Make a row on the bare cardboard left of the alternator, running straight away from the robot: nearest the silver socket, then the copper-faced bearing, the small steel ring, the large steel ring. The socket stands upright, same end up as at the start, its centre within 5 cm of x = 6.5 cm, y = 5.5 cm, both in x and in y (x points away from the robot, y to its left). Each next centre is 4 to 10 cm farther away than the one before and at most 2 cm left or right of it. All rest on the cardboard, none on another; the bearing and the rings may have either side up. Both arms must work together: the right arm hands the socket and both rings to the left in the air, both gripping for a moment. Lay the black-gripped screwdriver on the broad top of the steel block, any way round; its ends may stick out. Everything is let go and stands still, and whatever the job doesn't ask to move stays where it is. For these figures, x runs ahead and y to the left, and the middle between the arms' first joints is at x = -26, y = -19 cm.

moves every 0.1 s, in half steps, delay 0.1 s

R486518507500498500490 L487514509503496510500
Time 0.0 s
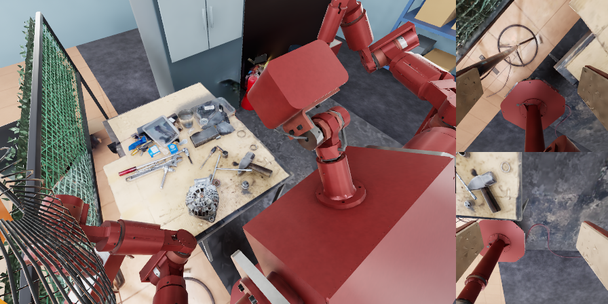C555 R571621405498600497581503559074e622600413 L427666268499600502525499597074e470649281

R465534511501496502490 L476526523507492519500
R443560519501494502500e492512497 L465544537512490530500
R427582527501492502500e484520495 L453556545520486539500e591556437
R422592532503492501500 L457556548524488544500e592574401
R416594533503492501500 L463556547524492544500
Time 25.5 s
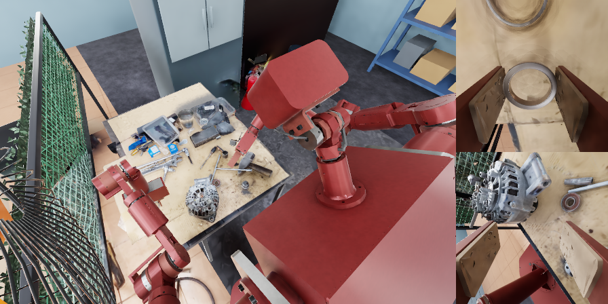C555 R503677361445571455513560579047e607655383 L426710331500600500587500549035e464656275

R503534496559486511500 L500508500e518492509
R501534497559486511500 Le520488513
R501534497557486512500
R487548497552488510500
R473560495545490509500
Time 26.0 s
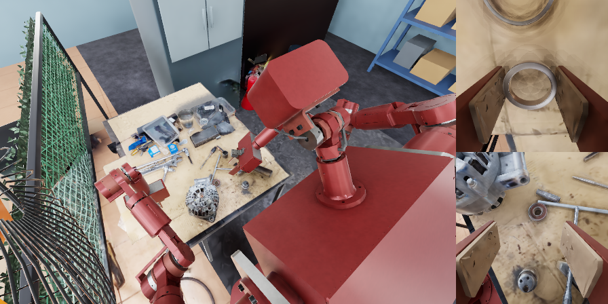C555 R503687361440580491498510600047e610656382 L426711331500600500587500550035e467655275

R471552495522494505500
R470542497 Le513490509
R483520497 Le513492509
R496504497
hold
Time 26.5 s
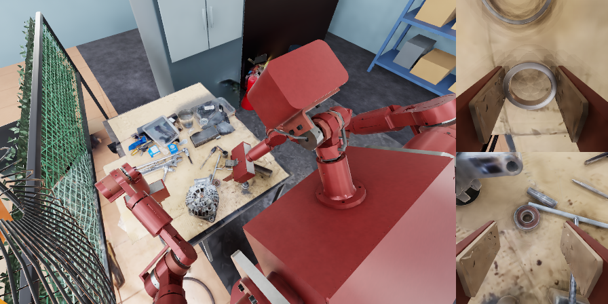C555 R497696360439579497495500600047e608659378 L427711331500600500587500550035e468655276

hold
hold
hold
hold
hold
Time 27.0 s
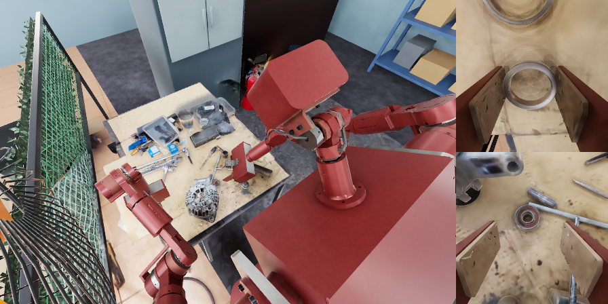C555 R497696360439579497495500600047e608660378 L426711330500600499587500550035e468655276

hold
R489516496500500504500 L500502500
R479532495501502506500 L500506500
R469552491499502507500 L500508500
R459562489498502510500 L500510500
R469546491501502506500 L500508500
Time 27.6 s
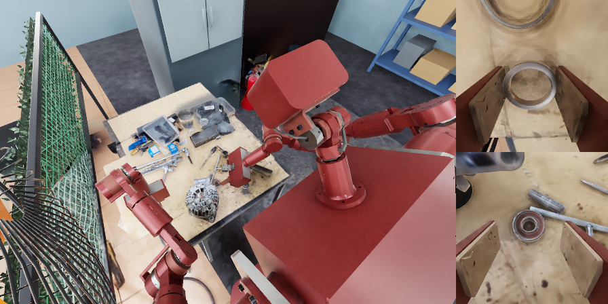C555 R490706359434575498497500600047e608663373 L426712331499600500587501550035e469655276

R478528495 L500508500
R481518498 L500508500e509494504
R487516500 L502508499e510494506
R493508499 L503506501
hold
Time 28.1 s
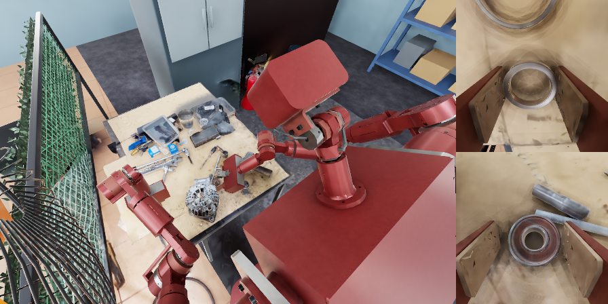C555 R487711358434575498497499600047e606664369 L426713331500600500587500550035e470654276

hold
hold
R501500502498500501460 L500500500500500500528
R500500500498500501460 L500500500500500500528
R500500500500500500462 L499500498500500500517
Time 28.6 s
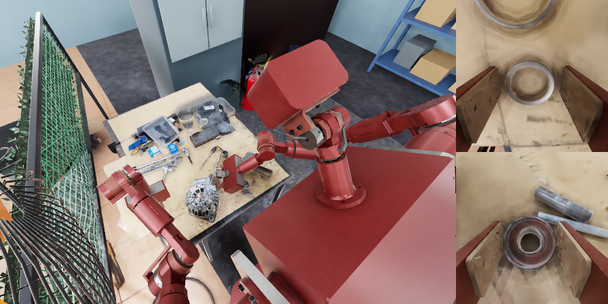C555 R486711357433575498497500600039e606665369 L426713331500600500587500550054e470654276

R501500502500500500462
R500500500500500500462
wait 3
R516482501 L500486500
R534462501 L501474502500504500500
R560434504497502499490 L502452504500506500500
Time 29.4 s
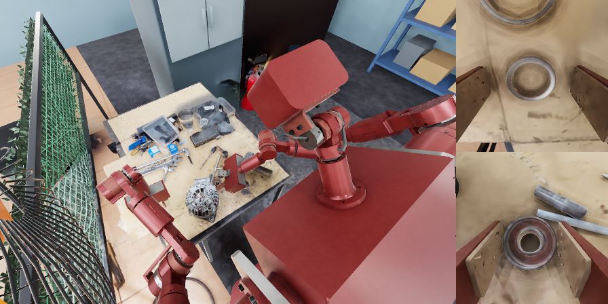C555 R489709357434575498496499600039e608664371 L426712330500600499587500549062e470654276

R578412504 L501436506503506501500
R568412506479514497490 L504424513508506503500
R552410506459526498490 L510414520511506504500
R527428505452530497490 L522414527519504502500
R507448505447532497490 L532416533529504499500
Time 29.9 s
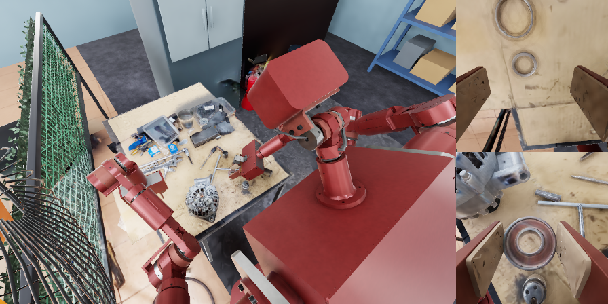C555 R504686358434574491510522597039e617661379 L428694334499600506589498545062e471651280

R500454504447532497490e499496507 L543426532535506494500
R500454504446532495490e499496507 L551432531539506489500
R501456502445532496490 L558438527538508481500e515510490
R499454503447534497490 L558444523536512478500e504512489
R501454502446534495490 L556448519533512477500
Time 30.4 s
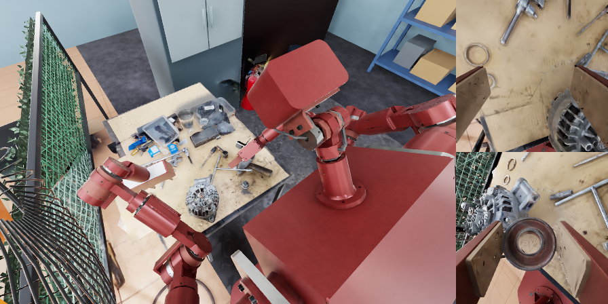C555 R505672360430566475541567561039e617661379 L442672343512590542591473532062e479650280

R499454503447532497490 L560452517531512473500
R499452503445532498490 L565450515530516471500
R499452503445532496490e505508493 L565450515528516471500e501506493
R499454503447532497490e505508493 L565452515527516469500e500510491
R500454504447534497490 L568452511527518469500
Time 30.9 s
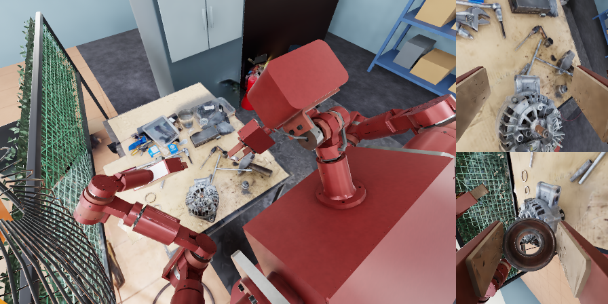C555 R504660360423554467554583510039e617664375 L458660347538571560583446511062e481651279

R500454504447532497490 L572452511525518470500
R500452504447532497490 L576452514525518470500
R497454504447532497490 L578456517524518472500
R496454502447532497490 L580460518522516473500
R473468495452530497490 L570470519518512478500
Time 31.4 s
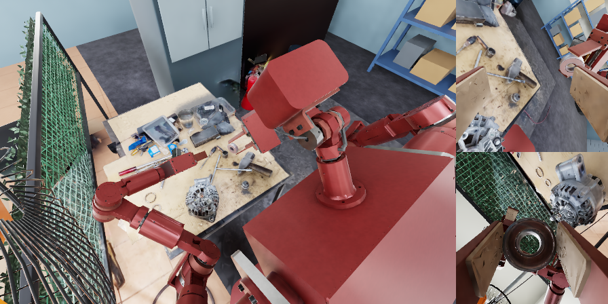C555 R504648361414540469550571451039e615668369 L478647351565541564564425483062e484654275

R450482489459526498490e464512460 L558480518513510485500
R448498486477514498490e469504473 L546490517509506491500
R453512486 L535498516506504495500
R473508491 L526502516
R494502496 L521502514
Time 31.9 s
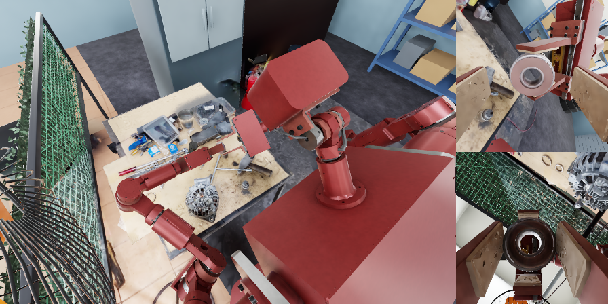C555 R493646358410535473543555429039e608670361 L492644357573527563554421471062e488657272

L511500508
hold
hold
hold
L501504502501500497460
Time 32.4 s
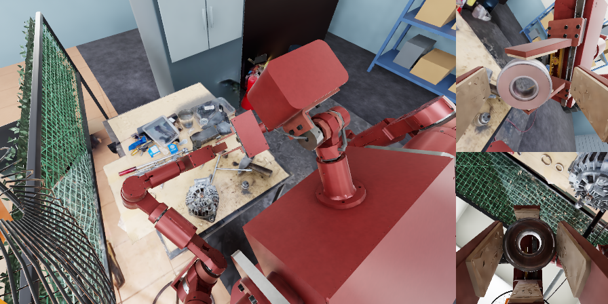C555 R493646359410535473543556429039e608670361 L493644357573527563554421471062e488657271

L500508504501500497460
L499504503499500498462
L500500500500500500462
L500500500500500500462
hold
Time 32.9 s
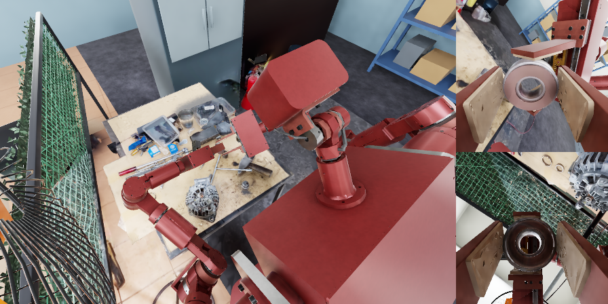C555 R493646359410535474542556429039e608670361 L493645358573526563554421471039e488658271

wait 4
R500500500500500500517
R500500500500500500517
R500500500498500501511
hold
hold
hold
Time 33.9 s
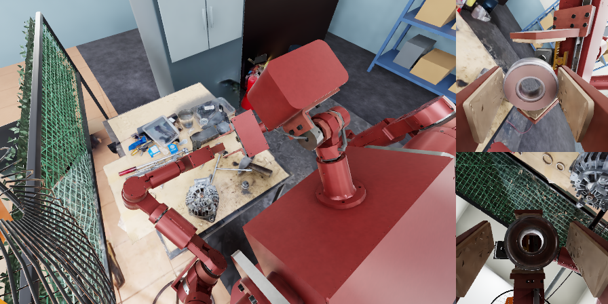C555 R493646359410534473542556429057e608670362 L493645358573526563554421471039e487658271

R524490508 L479500486496500502490
R547482514 L459498471494498505490
R557498512514484493500 L427520460479494517490
R562512507528468484500 L401542453465490529490
R544526503537462480500 L392558458461484537490
R524540495540458478500 L399564463461480542490
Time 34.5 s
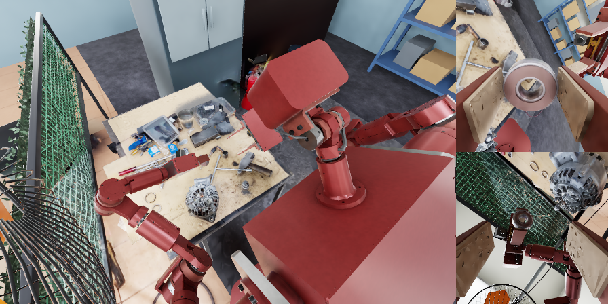C555 R505646360418545465557561445057e612665373 L477652349564549559566426489039e477658272

R518542491540454478500e471436568 L404568463460478545490
R518540491539454479500e464436558 L411568464460478545490e479494506
R519540493540456478500 L416568461457478544490e485496505
R518542491540456478500 L420566460457478544490
R516540492539456476500 L422568451455480540490
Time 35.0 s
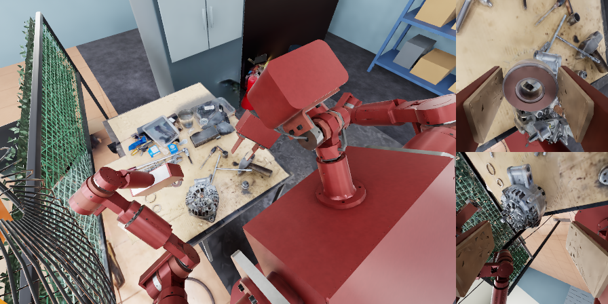C555 R511659358451577460583555505057e602648388 L450672337520591537589467531039e470657274

R516540492539454476500 L425572443451482536490
R516538492539454479500 L441586435453484521490e506506495
R516540492540456478500 L453598427458484510490e515514486
R516540492540456478500 L474608444475484504490
R516540492539456479500 L493616463488486499490
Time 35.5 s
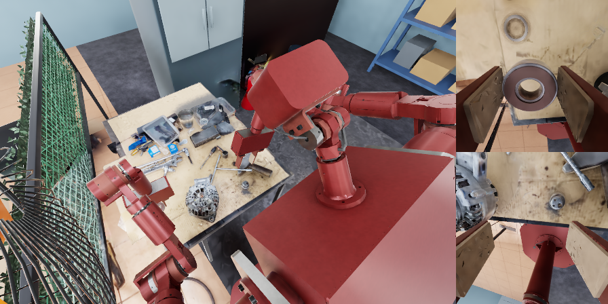C555 R516670356482596477581528552057e589636390 L436692322499600503587499550039e469659272

R514558493537460480500 L499590480495490498490e543516479
R513576494533462481500 L501562493497494499490e538504492
R507568496517480489500 L504530498
R501554497 L501508497
R501530497
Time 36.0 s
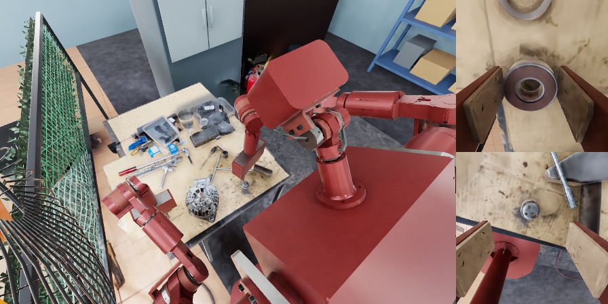C555 R518686355500600500563500577057e580633385 L435710319500600499583501555039e476662267

R502508499 Le511496504
Le511496504
hold
hold
hold
